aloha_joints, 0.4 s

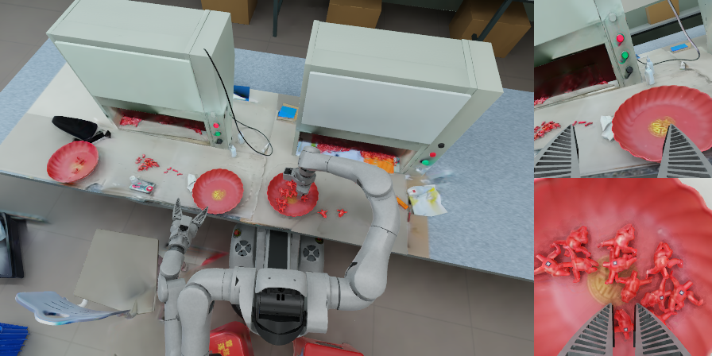R joints 18 -23 -117 -90 71 -65 28, 501 -90 24, 1 0 -100, 96 -26 1, 27. L joints 147 -2 -40 -158 -8 25 -26, 361 391 147, 92 3 -38, -10 -95 -30, 119. Camera -118 33 1321, 48 3 -88, 8 -100 0
[2.568, -0.028, -0.694, -2.765, -0.146, 0.428, -0.446, 0.99, 0.315, -0.406, -2.038, -1.576, 1.245, -1.140, 0.489, 0.22]

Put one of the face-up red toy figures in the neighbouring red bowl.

[2.568, -0.028, -0.694, -2.765, -0.146, 0.428, -0.446, 0.99, 0.324, -0.390, -2.076, -1.565, 1.280, -1.107, 0.467, 0.24]
